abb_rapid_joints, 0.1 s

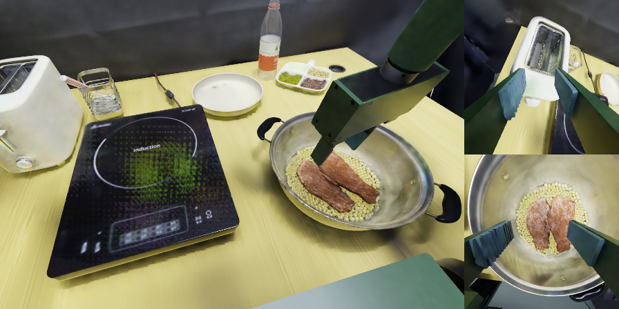R joints 65 63 -33 -116 135 69 55, 358 -256 111, 17 4 -98, 21 -98 0, 72. L joints -16 56 -39 -114 -78 117 -91, 565 346 228, 68 -4 -73, 24 -93 27, 37. Torso joints 388. Base. Head -14 47. Camera 144 -17 389, 66 -16 -74, -25 -97 -1
T_ROB_R: MoveAbsJ [65.3,63.5,-32.8,-116.4,135.2,69.1,55.4], vmax, fine, tool0;
T_ROB_R: g_MoveTo 72.1;
T_ROB_L: MoveAbsJ [-15.9,55.9,-39.1,-114.0,-78.2,116.9,-90.6], vmax, fine, tool0;
T_ROB_L: g_MoveTo 37.2;
Set_torso [388.1];
Set_base [0.0,0.0,0.0];
Set_head [-14.0,47.1];

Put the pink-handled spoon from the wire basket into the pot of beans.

T_ROB_R: MoveAbsJ [70.1,60.9,-34.6,-116.3,139.6,73.2,61.4], vmax, fine, tool0;
T_ROB_L: MoveAbsJ [-16.7,60.0,-36.2,-104.3,-80.8,115.4,-80.9], vmax, fine, tool0;
T_ROB_L: g_MoveTo 36.4;
Set_base [0.0,0.0,0.1];
Set_head [-13.9,46.9];
